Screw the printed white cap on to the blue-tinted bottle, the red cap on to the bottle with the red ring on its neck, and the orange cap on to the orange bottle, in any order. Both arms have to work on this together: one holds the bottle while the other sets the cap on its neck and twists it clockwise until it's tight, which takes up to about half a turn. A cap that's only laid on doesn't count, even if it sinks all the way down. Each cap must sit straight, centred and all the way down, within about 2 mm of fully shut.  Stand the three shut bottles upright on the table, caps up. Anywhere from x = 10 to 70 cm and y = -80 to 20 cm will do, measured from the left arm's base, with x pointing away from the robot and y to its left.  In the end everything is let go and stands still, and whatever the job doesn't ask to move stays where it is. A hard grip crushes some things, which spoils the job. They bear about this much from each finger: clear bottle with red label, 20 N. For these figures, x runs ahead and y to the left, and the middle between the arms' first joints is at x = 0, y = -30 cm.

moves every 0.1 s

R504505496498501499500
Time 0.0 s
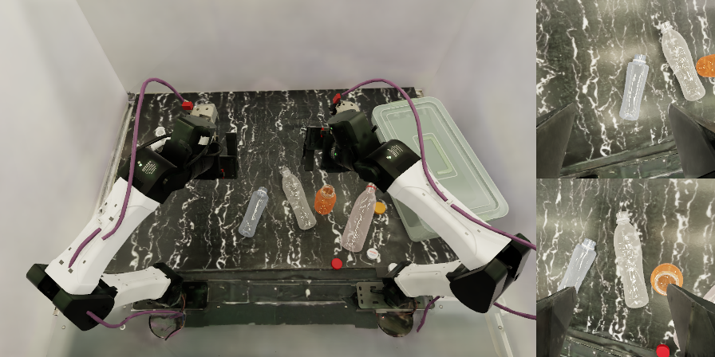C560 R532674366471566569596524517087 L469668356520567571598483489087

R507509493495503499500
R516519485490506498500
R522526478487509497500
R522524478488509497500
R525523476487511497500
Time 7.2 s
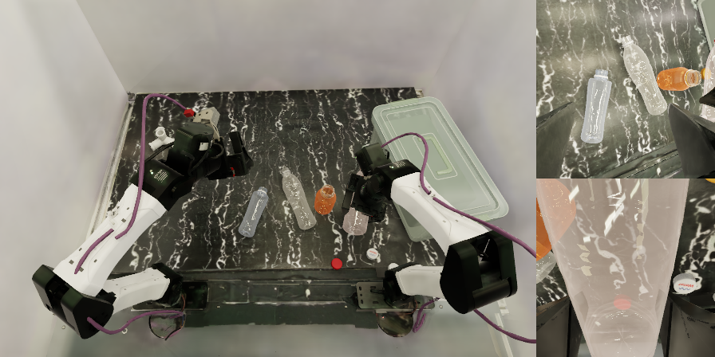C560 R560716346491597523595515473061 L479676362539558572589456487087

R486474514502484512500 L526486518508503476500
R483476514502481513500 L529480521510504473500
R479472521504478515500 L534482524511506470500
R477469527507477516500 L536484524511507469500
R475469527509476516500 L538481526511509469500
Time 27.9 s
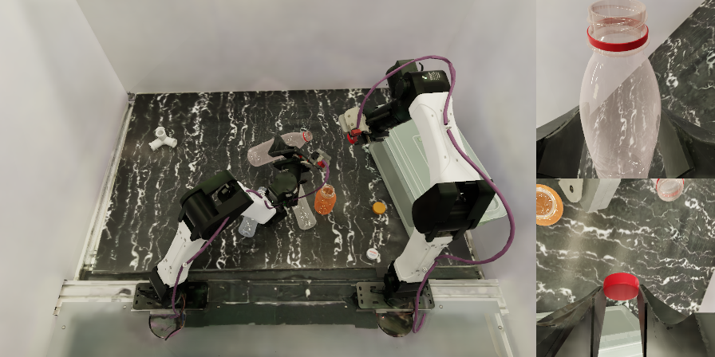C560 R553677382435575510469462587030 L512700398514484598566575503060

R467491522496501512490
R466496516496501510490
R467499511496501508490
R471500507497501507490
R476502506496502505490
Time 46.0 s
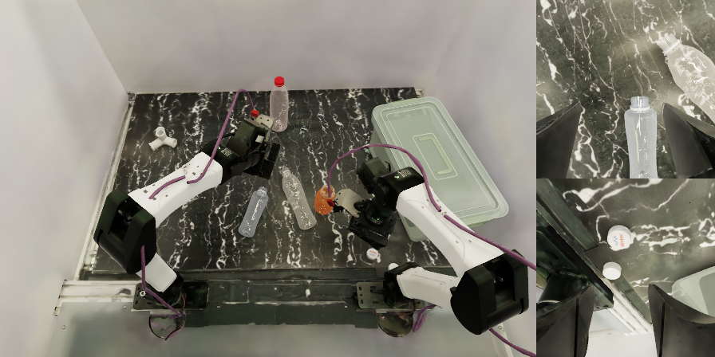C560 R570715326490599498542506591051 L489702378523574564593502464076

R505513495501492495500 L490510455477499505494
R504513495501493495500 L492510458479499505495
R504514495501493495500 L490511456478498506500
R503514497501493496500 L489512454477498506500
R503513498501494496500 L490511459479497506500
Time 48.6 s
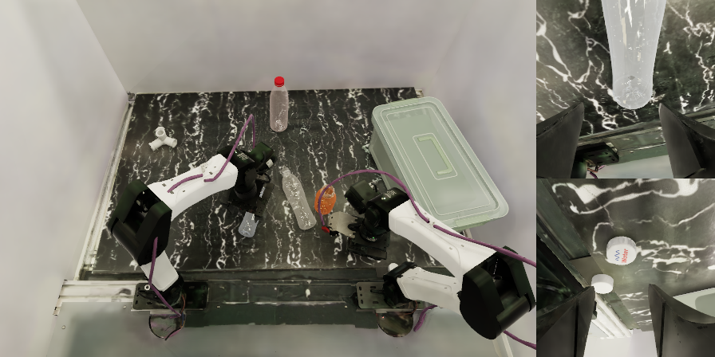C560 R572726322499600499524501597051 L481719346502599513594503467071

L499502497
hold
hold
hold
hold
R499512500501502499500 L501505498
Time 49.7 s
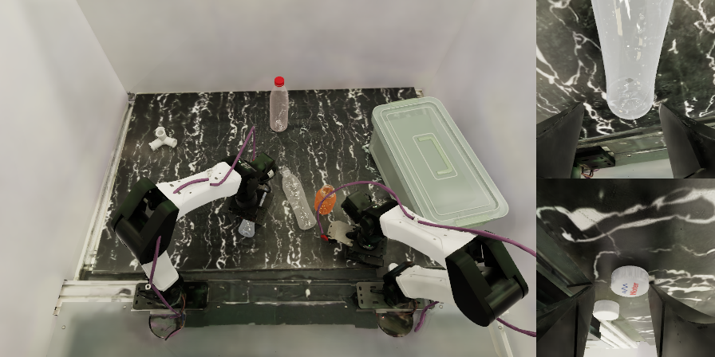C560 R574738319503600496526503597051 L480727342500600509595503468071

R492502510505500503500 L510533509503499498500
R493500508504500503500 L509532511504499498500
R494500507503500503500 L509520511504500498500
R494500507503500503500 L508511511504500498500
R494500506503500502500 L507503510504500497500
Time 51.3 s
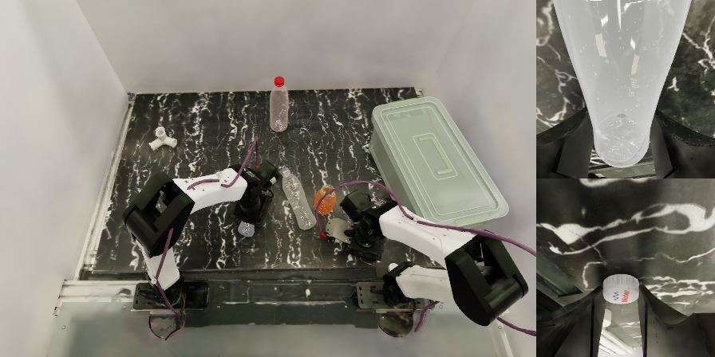C560 R572738322501600501526499596031 L483737344502599511595502469045

R499481499499499501490 L501480502502501500490
R499470500499498501490 L501470502504502501490
R496459504497495504490 L502466502509506502490
R495453505496492506490 L503465502513509502490
R493453507493489509490 L503470502518511504490
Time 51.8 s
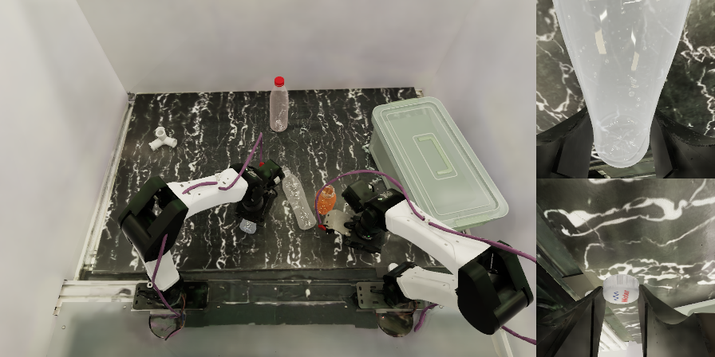C560 R569729325495600502523499597031 L485732345501598518594505466045

R492454508492486510490 L502476503520513505490
R495468503492488508490 L499484504516510505490
R491471504492486509490 L498488506517510505490
R488471505492484511490 L500489508519510505490
R489474506493487509490 L499490508517508504490
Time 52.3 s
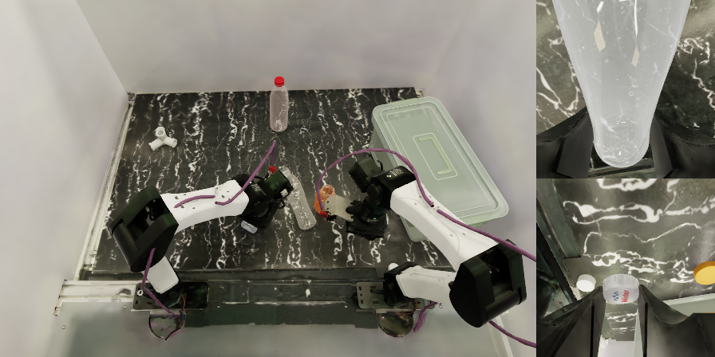C560 R564715331482598496508506600031 L486727344499593538587519455045

R485471511495487512490 L504488508519509504490
R483471511495486513490 L506487510522509503490
R487476508495489511490 L503488510519507503490
R484473512497487513490 L504487510521507503490
R482473511496486514490 L507485512523507502490
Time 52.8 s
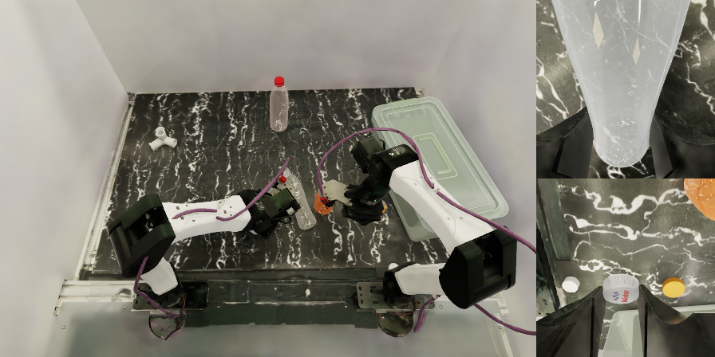C560 R558706337470595491493508599031 L489727345500584555581532451045

R485476509497489511490 L505486512519506502490
R481475512498488513490 L506485511521506502490
R479474511498487515490 L508483513524506502490
R484477509497490513490 L505485511521504502490
R480476513499489515490 L507484511523504502490
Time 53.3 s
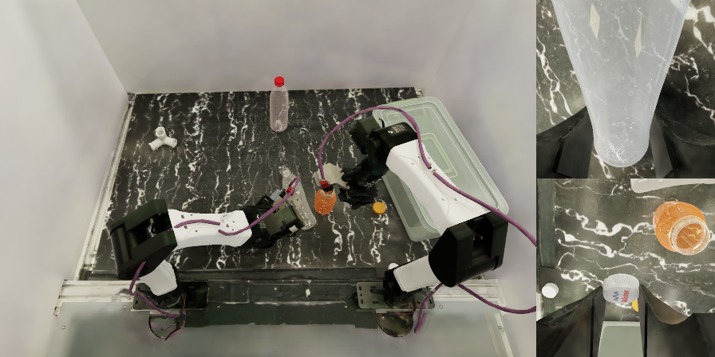C560 R551698344457590487478504598031 L492726346503570571575545452045

R478475512499488516490 L510482513525503501490
R482478509499490513490 L506485512521502501490
R478478512500490515490 L507486512523501502490
R475478512500490516490 L509487512525501502490
R480481509500492514490 L506490510521500502490
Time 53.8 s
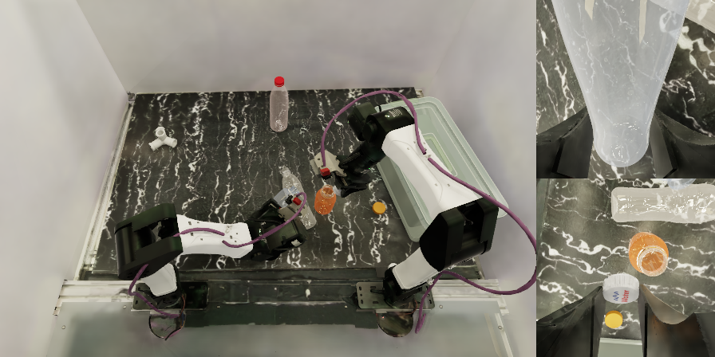C560 R543692351446583483466497594031 L496724348506552585572557460045

R476485509501492515490 L507489509521499502490
R476489505501492514490 L508485510521497500490
R475490507501492514490 L508486510521497500490
R475493508502493512490 L505488509520496501490
R476496506503494511490 L505488507518496500490
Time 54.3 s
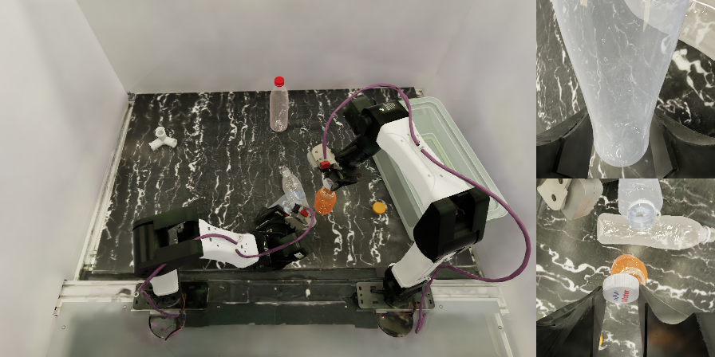C560 R536690353438576479460492591031 L499723350506533594571565472045

R478497503503495510490 L505486507516495499490
R481498502502496509490 L503486506514495499490
R484500501501497507490 L502488504512496500490
R486503499500498506490 L501490503511496500490
R488505497499498505490 L500491503509496500490
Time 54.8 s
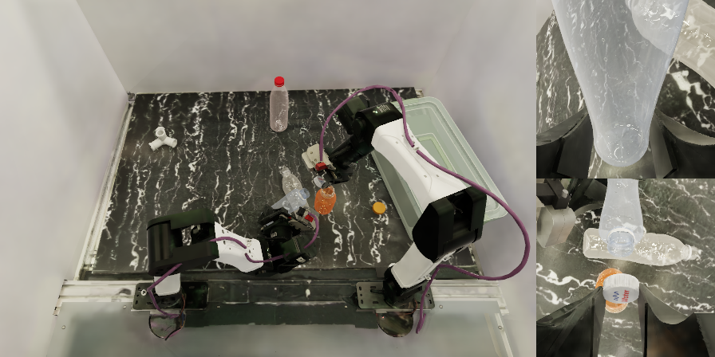C560 R531690355434573480457485589031 L502721351505521598573566482045

R489506496498499504490 L500492503509496500490
R491504497498500503490 L498492502507497500490
R493501497498500503490 L497493501505497501490
R495500497498500503490 L497494501504498501490
R497499497497500503490 L497495501503498501490
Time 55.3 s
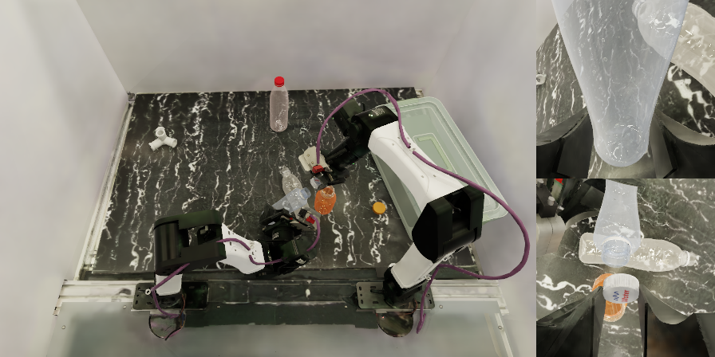C560 R529692355434572480456484588031 L502720351503515599573567487045

R497500496497500502490 L497496501502498501490
R498500496497500502490 L496498500
R498500496497500502490 L497499500
R499500497 L498500500
R500500497
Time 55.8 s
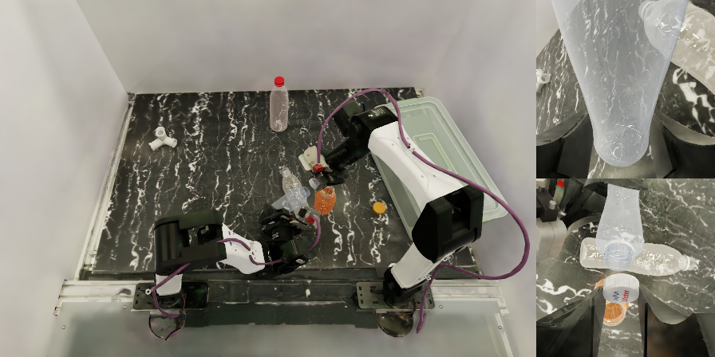C560 R528691354432570479456484589031 L502719352501513599574567490045

R501501498
hold
hold
hold
hold
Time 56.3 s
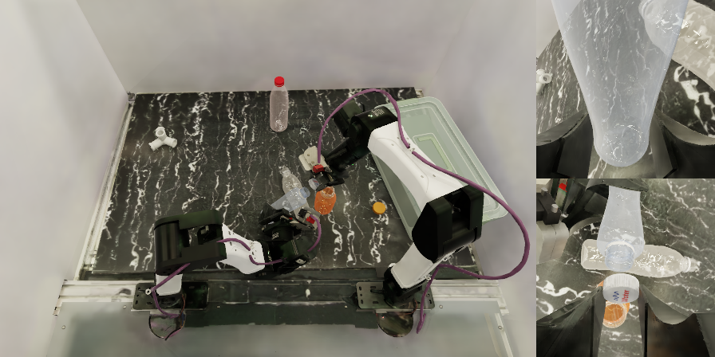C560 R528691354432570479456484589031 L502719352501513599572568490045

hold
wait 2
R502500500501502499490
R503501498503503499490
R501504498503503499490
R498502499505503500490
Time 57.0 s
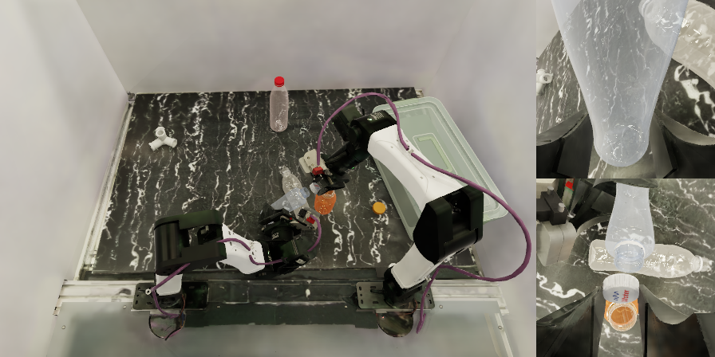C560 R529694352432570478458488590031 L501719352501514599572569490045

R492502502507502501490
R487505502507501500490
R484508502506500500490
R484508503506500500490
R488506505507501500490
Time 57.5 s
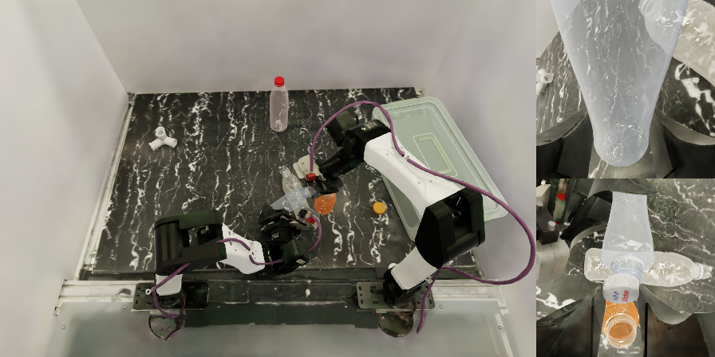C560 R525698352431570480459486590031 L501720351501514599571569490045

R489506501505500500490 L502499500
R489506498504500499490 L502498500
R491504499503500499490 L503498500501500497490
R491504498503499499490 L503497501501500497490
R492503498503499499490 L503497501501500497490
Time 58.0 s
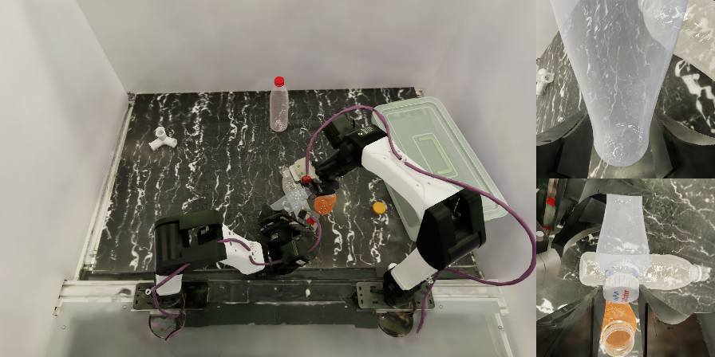C560 R523699352431570482461485591031 L501720351501514599570570489045

R492503499488513496490 L504496501501500497490
R492503499474528492490 L505496501501500497490
R492503499461540489490 L505496501501500497490
R492503500453547487490 L505496501501500497490
R493503499449551486490 L505495501501501497490
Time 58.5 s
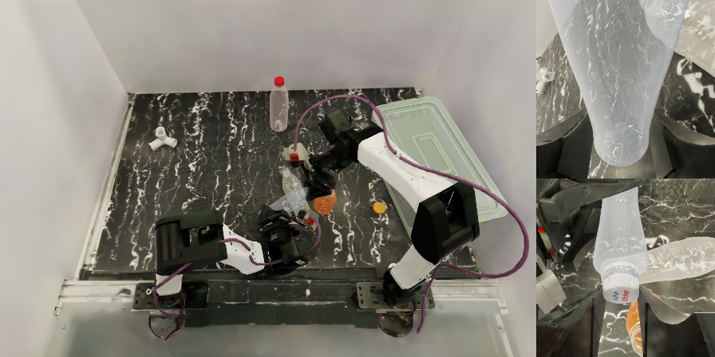C560 R522700352432571483496519598031 L500721351500514599570570490045

R494502498447553486490 L506495501501501496490
R495501498446554486490 L506494501501501496490
R495501498446554486490 L506495501501501496490
R496501498446554486490 L505495501501500496490
R495501498446554486490 L504496501501500497490
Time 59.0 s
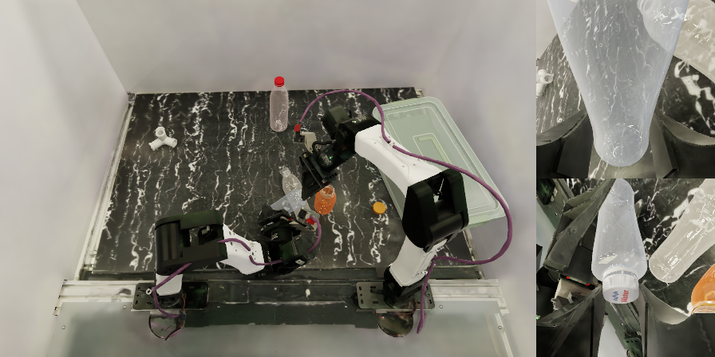C560 R522700353432571483554565553031 L501720351501514599571570489045

R495502498445555485490 L503496500
R495504498445554485490 L501497500
R495506498444554485490
R495507499444554485490
R495508499444554484490
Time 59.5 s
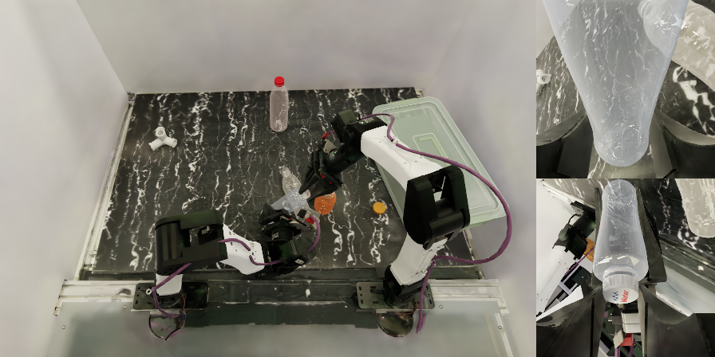C560 R523700353431570482571562467031 L502720352502513599573568490045

R496507499445554483490
R500500500500500500490
R500500500500500500490
R500500502507494502490
R499501502
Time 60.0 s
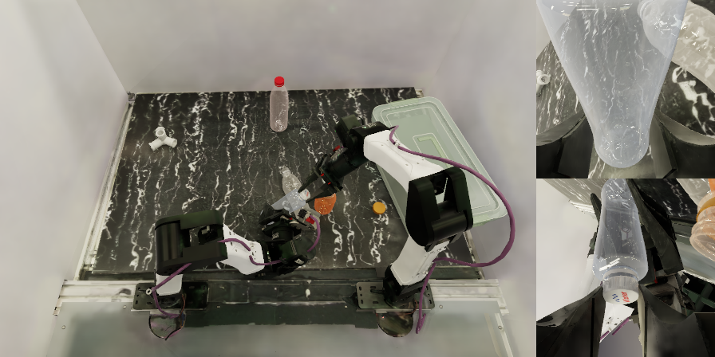C560 R523700352430569481565550443030 L502719352502513599573567490044

R499501502
R500501502496504498490
R499502501490510496490
R499503501485514495490
R499504500482518494490
R500500500500500500490
R500500500500500500490
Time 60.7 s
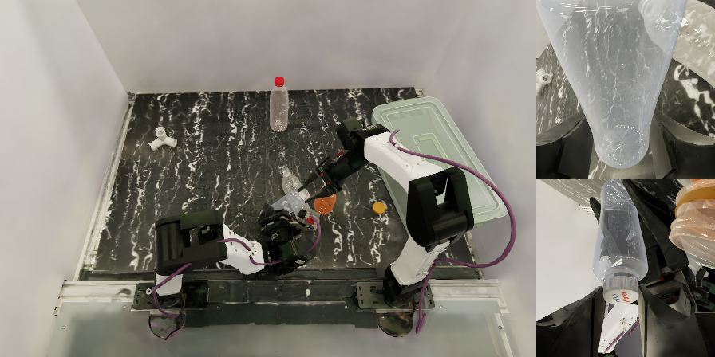C560 R523701352429568480560543433030 L501720352501513599572569490044

hold
hold
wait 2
R500500500501499499518
R500500500501499499518 L500499499
R511490503501499499517
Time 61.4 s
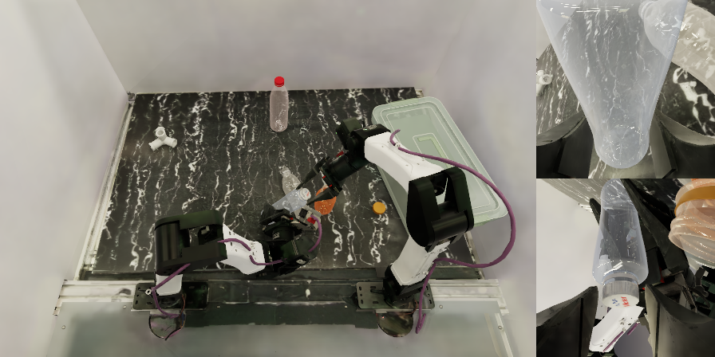C560 R523701352429567479560543433046 L503718351502513599573567490044

R521480507 L497501499
R531470511 L493507499499499504490
R526476509 L492509499499499505490
R519486502 L492509499499499505490
R510495496499498499500 L493509499499499505490
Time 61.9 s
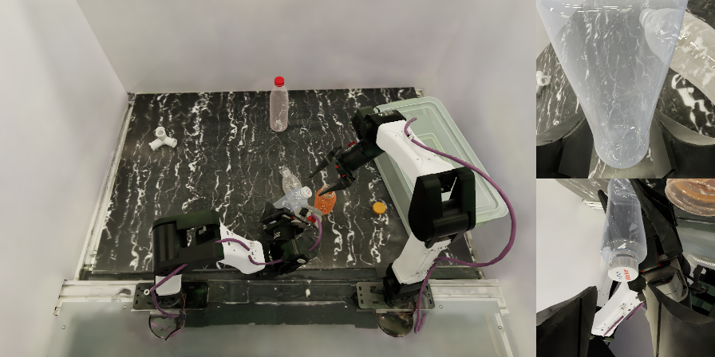C560 R530693355429567481560544434047 L503717351502512599575566490044

R508496498501497498500 L488509505498500503490
R508495502503497497500 L484508511496501500490
R509495504505496495500 L477506522494503496490
R510496505505495494500 L474501533491504491490
R510498504505496493500 L479497534492505489490
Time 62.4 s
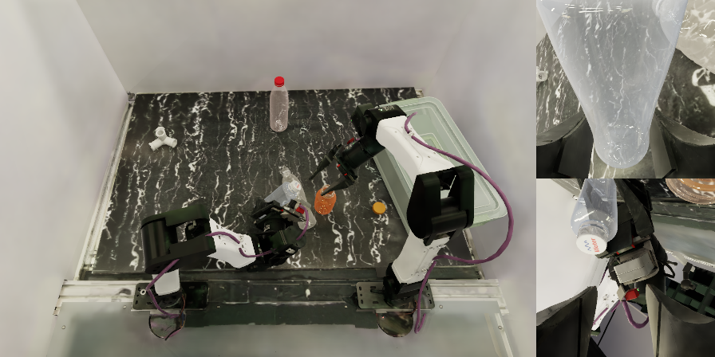C560 R531691355431569478565545438047 L495718358501518598577563488044

R510501504505495492500 L485495536492508487490
R510502503505495492500 L489499535492511488490
R509502504506494491500 L487501537491512488490
R509503505507494491500 L488499539492513487490
R509503504507494491500 L492497539493514486490
